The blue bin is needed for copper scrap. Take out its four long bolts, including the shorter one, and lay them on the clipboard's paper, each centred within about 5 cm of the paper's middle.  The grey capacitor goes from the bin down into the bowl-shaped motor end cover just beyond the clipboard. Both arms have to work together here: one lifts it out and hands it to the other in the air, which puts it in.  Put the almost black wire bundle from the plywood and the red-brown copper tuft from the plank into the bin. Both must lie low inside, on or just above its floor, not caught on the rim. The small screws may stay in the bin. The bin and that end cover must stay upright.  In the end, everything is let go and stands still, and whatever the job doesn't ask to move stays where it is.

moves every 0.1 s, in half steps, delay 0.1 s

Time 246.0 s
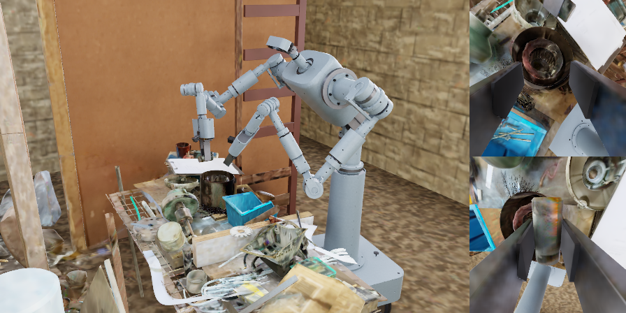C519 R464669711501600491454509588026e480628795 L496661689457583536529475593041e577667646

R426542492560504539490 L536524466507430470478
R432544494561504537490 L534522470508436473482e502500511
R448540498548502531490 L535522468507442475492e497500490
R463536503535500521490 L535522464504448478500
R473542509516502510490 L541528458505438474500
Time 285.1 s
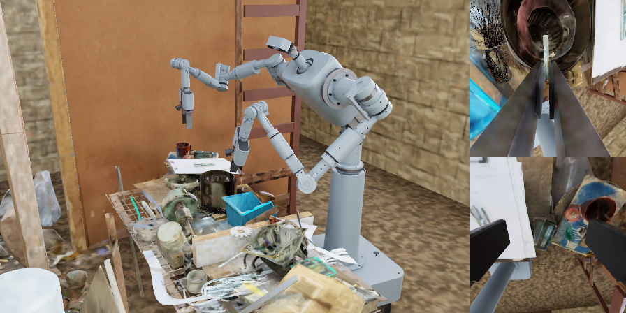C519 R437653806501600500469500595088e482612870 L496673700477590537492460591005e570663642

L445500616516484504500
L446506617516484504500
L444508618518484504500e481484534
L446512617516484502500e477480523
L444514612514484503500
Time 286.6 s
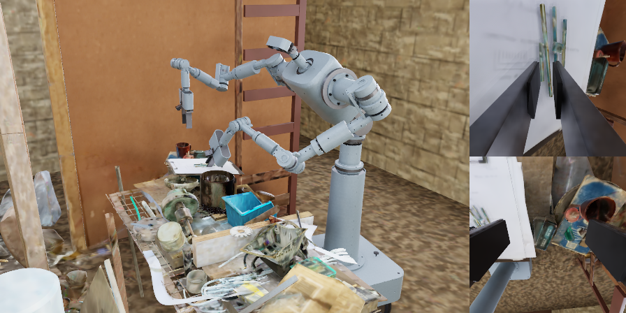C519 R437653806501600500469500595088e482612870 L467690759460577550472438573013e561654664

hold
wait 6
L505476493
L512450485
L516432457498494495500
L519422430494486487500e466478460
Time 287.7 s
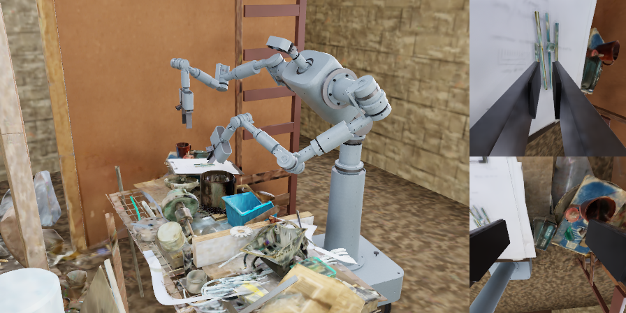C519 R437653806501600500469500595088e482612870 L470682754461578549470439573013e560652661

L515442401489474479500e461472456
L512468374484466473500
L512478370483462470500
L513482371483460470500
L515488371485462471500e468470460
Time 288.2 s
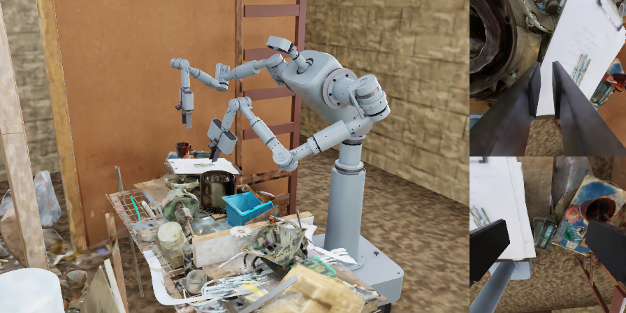C519 R437653806501600500469500595088e482612870 L475673725470591528437459566013e553647654

L513494371485464471500e469470452
L511502366483464470494
L514510369483464470494
L514534381484466473493
L511554393486468474495
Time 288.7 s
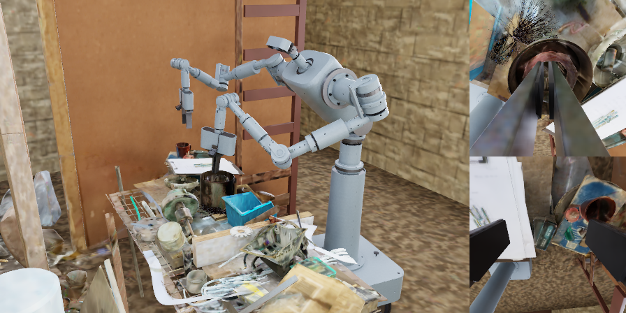C519 R437653806501600500469500595088e482612870 L479674690492600505410490543002e547641645

L511552425492478482500
L505544457495488492500
L503526480498494495500e501500481
L502506494e497496486
hold
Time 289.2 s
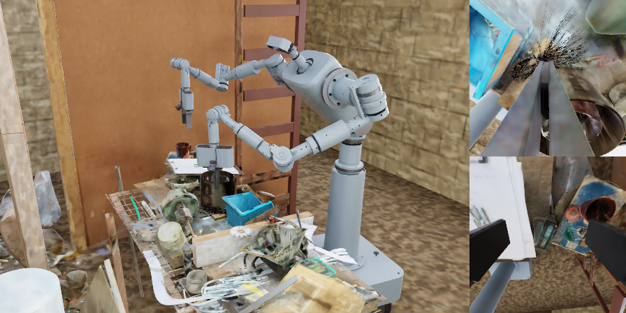C519 R437653806501600500469500595088e482612870 L481685675505600499404505529000e547642639

hold
hold
L501504503506514496500
L500508504511526493500
L499536504508516496500
L499564502503506499500
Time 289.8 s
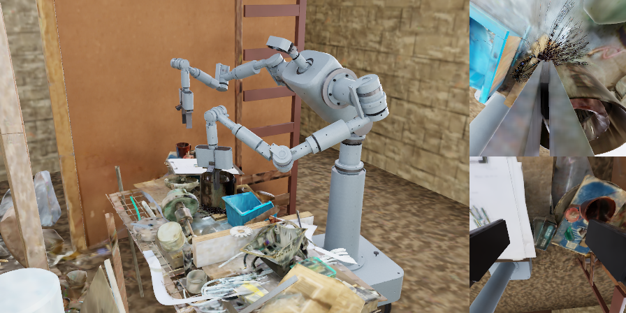C519 R437653806501600500469500595088e482612870 L481687676507600503408505539000e547642638

L502592501
L504610500
L504586500
L504554500
L503536499
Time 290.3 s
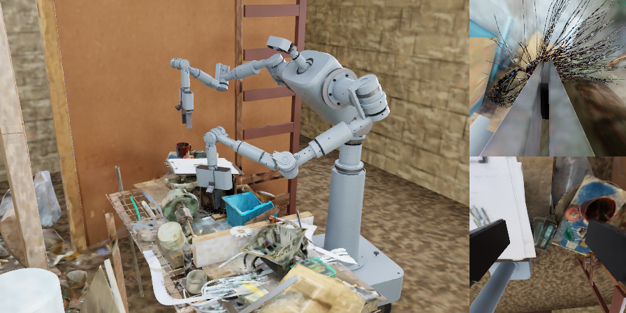C519 R437653806501600500469500595088e482612870 L481709676507600504409505541000e552648637

L503528499
L502516494501490498500e502502488
L504506489501480498500e504504484
L504500482500474500500
L506502483500470500500
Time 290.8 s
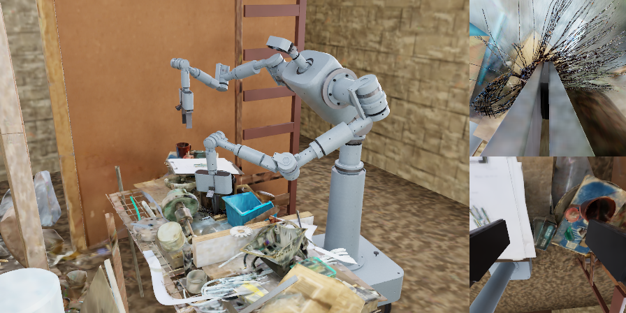C519 R437653806501600500469500595088e482612870 L481713674506600506404504529000e554650636

L507502486500470500500
L507502486500472500500
L507502486500474500500
L505502487500478500500
L503502492501488498500
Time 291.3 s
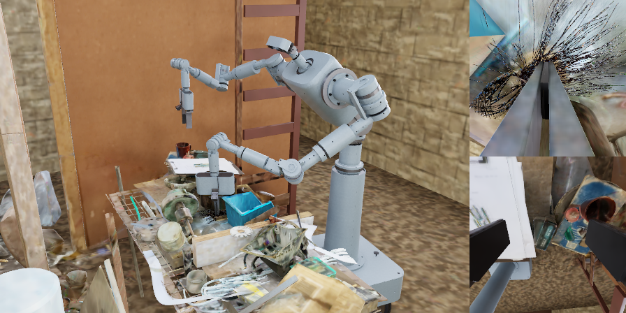C519 R437653806501600500469500595088e482612870 L482713671504600508400504503000e557652634

hold
hold
hold
hold
L502472501
L502442501
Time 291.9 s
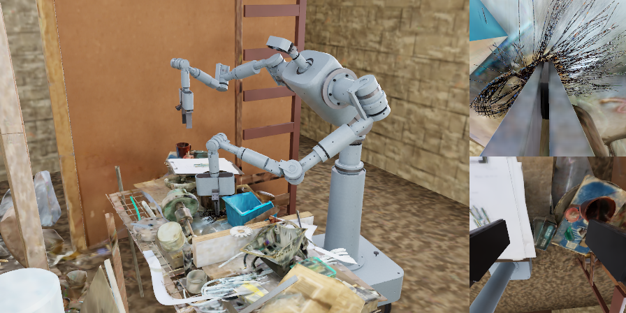C519 R437653806501600500469500595088e482612870 L484712670506600507400506502000e557652634

L500432500501510503500
L497430501503518503500
L492434499506532502500
L486434497509548503500
L483452494509552503520
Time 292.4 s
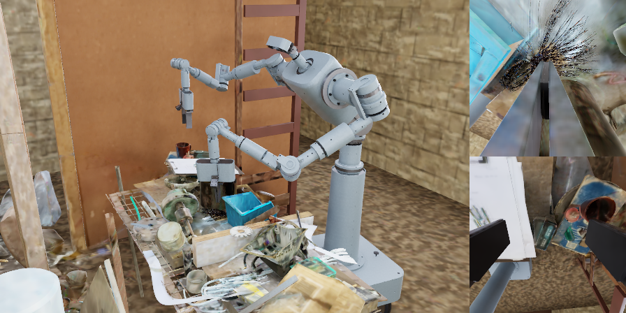C519 R437653806501600500469500595088e482612870 L482694670507599510404504527000e552646631

L483472494509554503520
L480474491511560504534
L476472489513568505524
L480476491509552505521
L484482492507536505512
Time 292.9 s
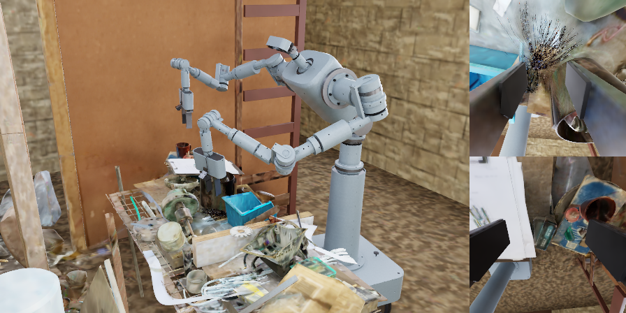C519 R437653806501600500469500595088e482612870 L477686668510598516433495574054e546638625

L491490497504518501500
L497498497
hold
hold
hold
L505500504511510504481
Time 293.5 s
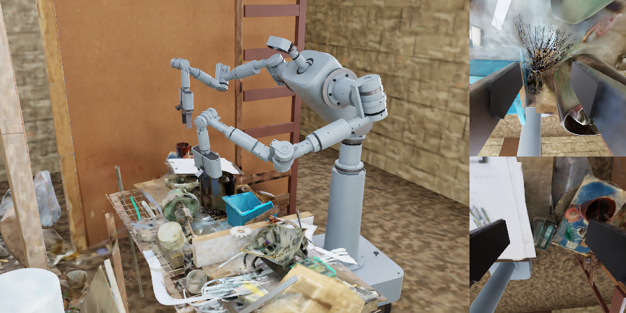C519 R437653806501600500469500595088e482612870 L476685667510598517439493579057e546637622

L510500508524520511481
L513502505535528515463
L517506506544534518468
L515530501527520512477
L513554499509508503490
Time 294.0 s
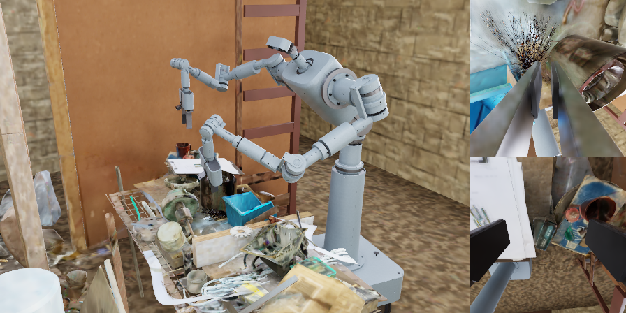C519 R437653806501600500469500595088e482612870 L478686669505591541461464585005e553643615

L509584503504504500500
L504612501
L504592500
L504560500e515520518
L503542499e509516516
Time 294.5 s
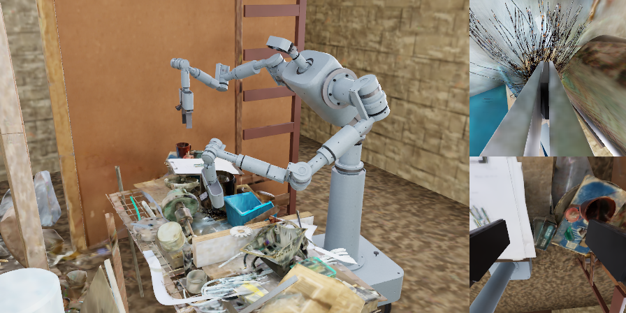C519 R437653806501600500469500595088e482612870 L480708670506590544464461585000e560650615

L503532503
L500516496500486500500
L497504490500472500500
L498502489500470500500
L499502487500470500500
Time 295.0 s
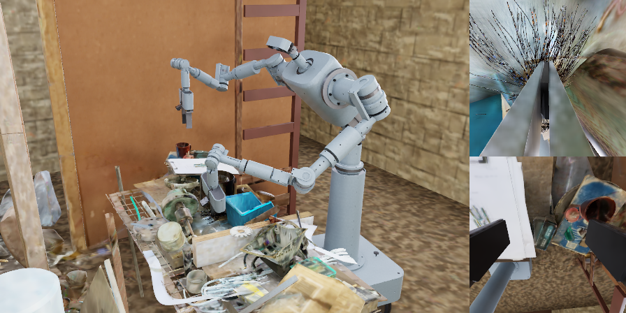C519 R437653806501600500469500595088e482612870 L479712669498589545451460577000e564655617

L500502494500484500500
hold
hold
hold
L497472497
L493444495
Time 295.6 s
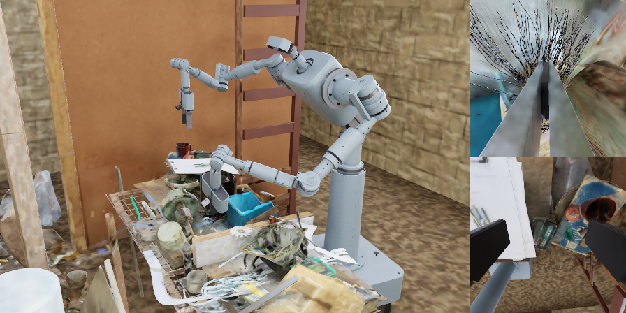C519 R437653806501600500469500595088e482612870 L479711668495590544445461574000e565655616

L489414494492502497500
L486392493485506494500
L485410499477510494526
L489438507471510492526
L492452510469510491540
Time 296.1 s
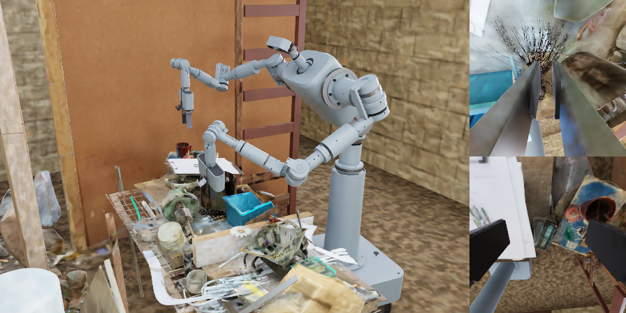C519 R437653806501600500469500595088e482612870 L477691666502595532447474581020e554646617

L496462511470512489530
L497478508483508494513
L497492503
hold
hold
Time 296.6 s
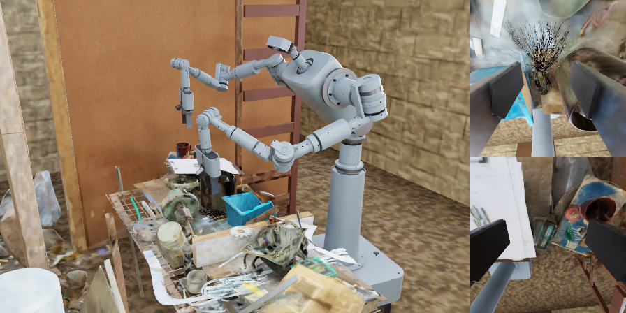C519 R437653806501600500469500595088e482612870 L477684668509598515451491587056e545637625

hold
L501530503501500503500
L503560503
L508596503
L508620503499500502500
L510596502
L510566502
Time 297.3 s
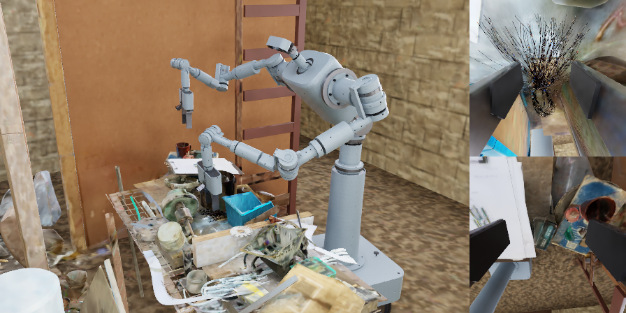C519 R437653806501600500469500595088e482612870 L478706669507599515451490587056e550644625

L506546502
L504532501
L502516501500502500495
L502504501500502500495
L500500500500500500489
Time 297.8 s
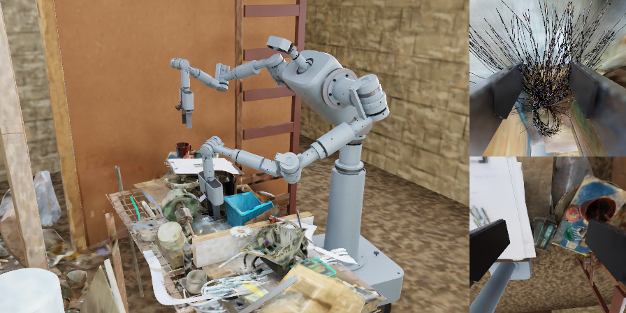C519 R437653806501600500469500595088e482612870 L478715668507599515452490587052e553647626

L500500500500500500489
L500500500500500500489
L500500500500500500489
L500500500500500500489
L500500500500500500489
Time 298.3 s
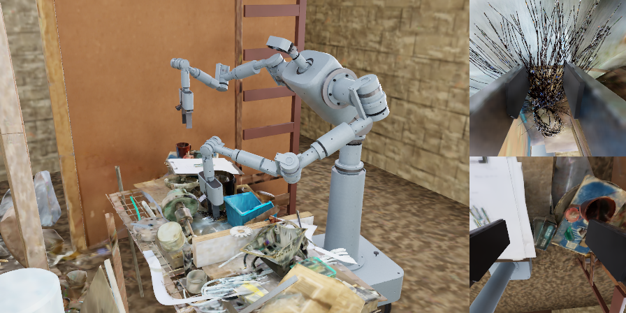C519 R437653806501600500469500595088e482612870 L478715668507599515452490587038e553647626

L500500500500500500495
L500500500500500500495
L500500500500500500495
L500500500500500500505
hold
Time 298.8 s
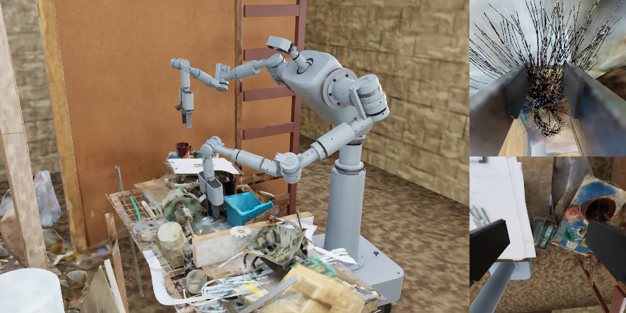C519 R437653806501600500469500595088e482612870 L478715668507599515452490587038e553647626

hold
L499474502
L499446502
L493410506
L489382513499498504500
L494380504497494508500
L506384496497494509500
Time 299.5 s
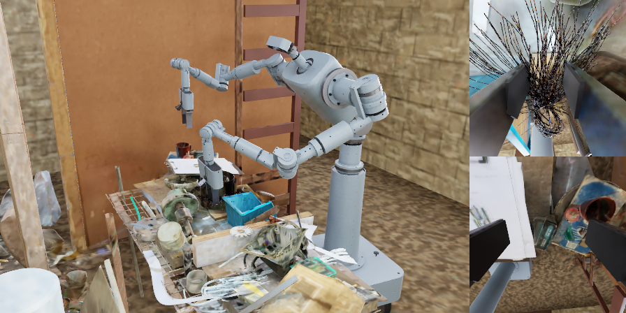C519 R437653806501600500469500595088e482612870 L478691670505599514450491586038e551644624

L539422474495492513500
L570456455493490514500e552550468
L594488441493490512500e576570462
L604508436495488513500
L583542449494492511500
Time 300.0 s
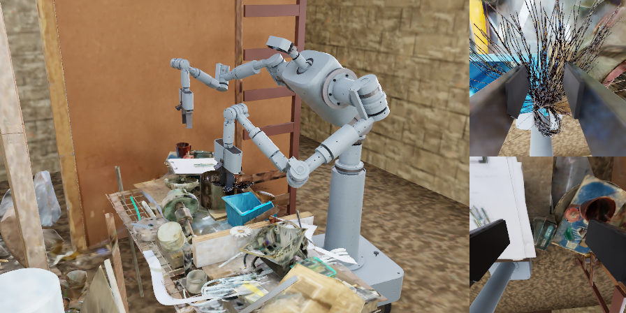C519 R437653806501600500469500595088e482612870 L497679658492599508444489582038e561651616

L557574466496496505500
L530602481
L511624493
L508602496e552532504
L507574498e537524509
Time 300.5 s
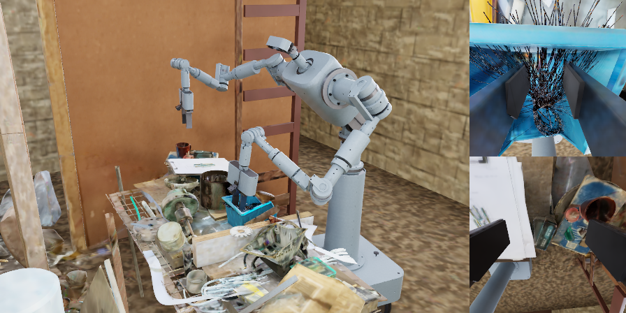C519 R437653806501600500469500595088e482612870 L504702653489599506442489581038e578662610

L504554501
L503540499
L503522499500500500514
L503506499500500500510
hold
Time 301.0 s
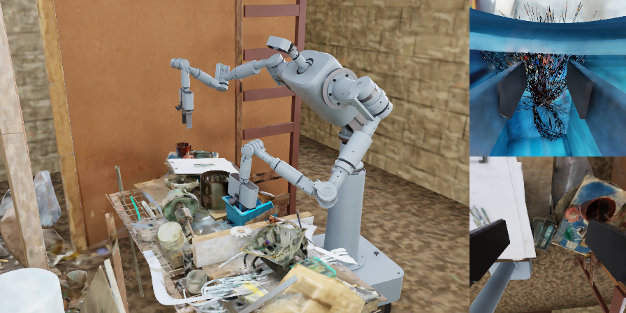C519 R437653806501600500469500595088e482612870 L504712653489599506442489580048e584665611

hold
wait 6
L499472502
L499446502
L496410499
L496382499
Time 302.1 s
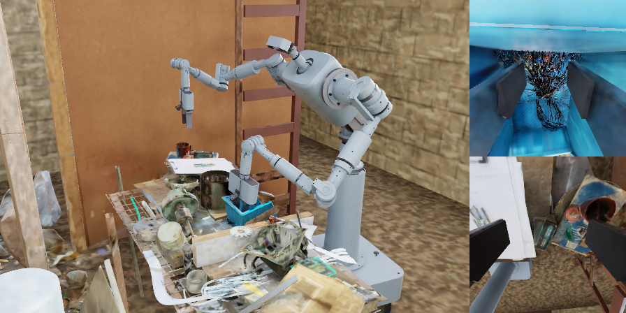C519 R437653806501600500469500595088e482612870 L505703653491599505442490581048e580663611

L494376500
L495378502
L515408478500502500500e468480512
L534438455498504499500e494492493
L559470428498504495504
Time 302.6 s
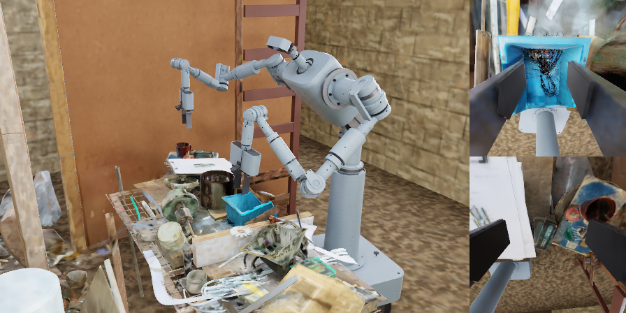C519 R437653806501600500469500595088e482612870 L508676650490599505443490582048e570657612

L576492404496506494500
L583500396496508492505
L585500395496508492500
L574506410496506494500e565512458
L562512423496504494500e560512469
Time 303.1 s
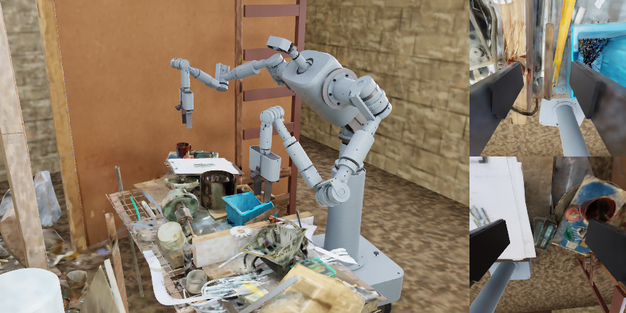C519 R437653806501600500469500595088e482612870 L528674624497600502449497586055e583659598

L539528452
L520540473
L513524488
L506506496
hold
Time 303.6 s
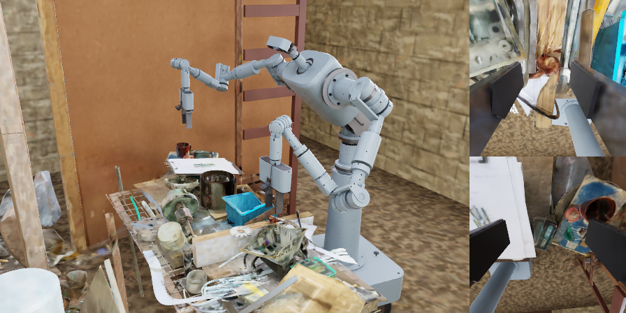C519 R437653806501600500469500595088e482612870 L536680615500600501449499586055e596661593

hold
L499522502498500499506
L498544506500502500506
L500544504
L503538499
L503530499
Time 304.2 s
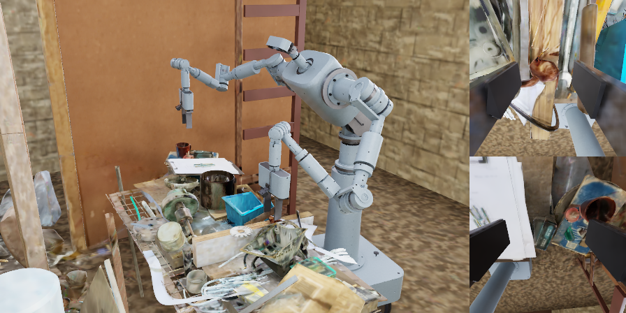C519 R437653806501600500469500595088e482612870 L535687616499600501451499587061e599663593

L503526499e514512514
L502514501499500497460e505510515
L503504503501500498460
L500500500500500500460
L500502500500498500471
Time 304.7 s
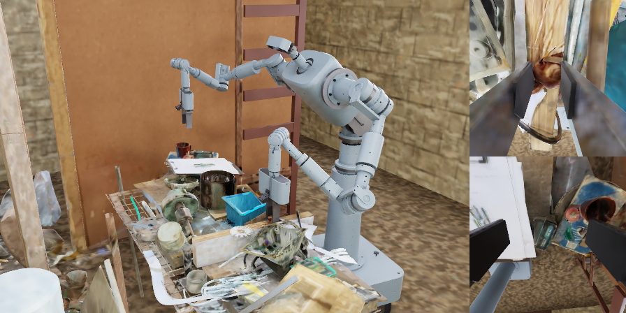C519 R437653806501600500469500595088e482612870 L536692616500600500451500587029e602664594

L500500500500498500472
L500500500500500500472
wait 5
L500472500500500500505
L500444500
L485432524497500501500
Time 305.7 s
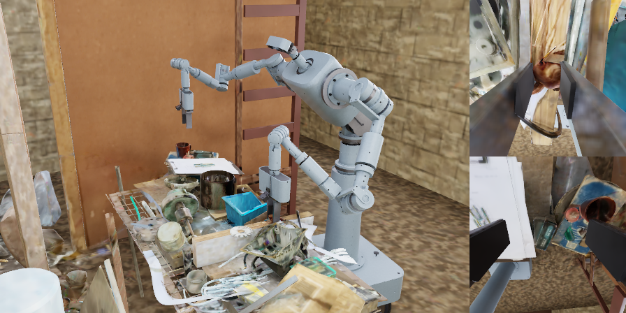C519 R437653806501600500469500595088e482612870 L536686615501600500450500587029e596664597

L476428547
L460456585496498499500
L449486615492496497500e406500604
L449498626491498495500e418498613
L448502630493496495500
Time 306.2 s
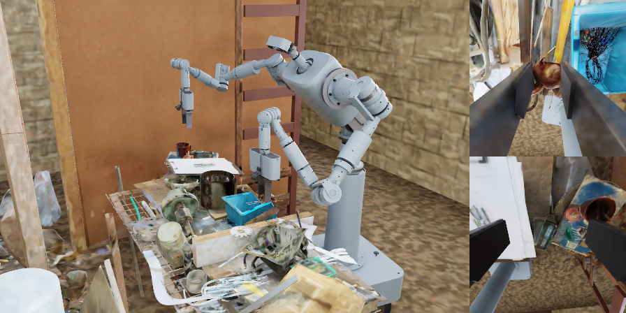C519 R437653806501600500469500595088e482612870 L528677636503600496448505585029e579662611

L461532594494498498500
L475562563496500499500
L492598529
L500626506
L506610496
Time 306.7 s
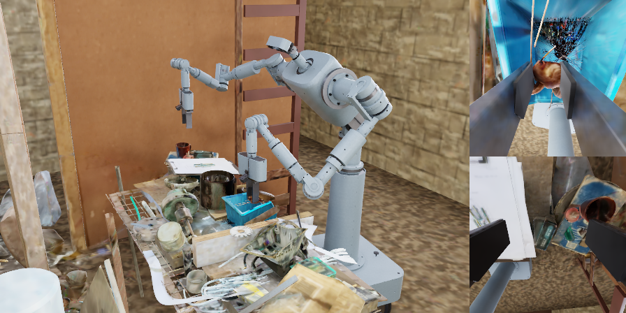C519 R437653806501600500469500595088e482612870 L519697654504600492446509584029e575664623

L508586496
L507560498
L503540497
L503520499501500498514
L503504499501500498507
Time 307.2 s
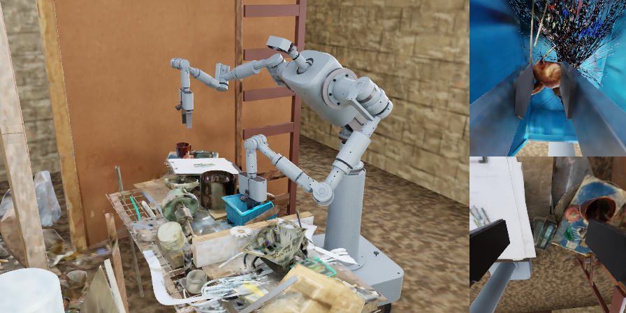C519 R437653806501600500469500595088e482612870 L520711654505600492446510584038e583668620

hold
hold
hold
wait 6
L500474500
L500448500
